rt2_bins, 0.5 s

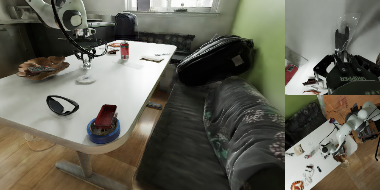R 700 333 24, 9 13 -99, -83 56 0, 35. Camera 263 -508 317, 66 55 -51, 65 -76 3

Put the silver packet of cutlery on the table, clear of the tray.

0 128 128 128 128 128 129 255
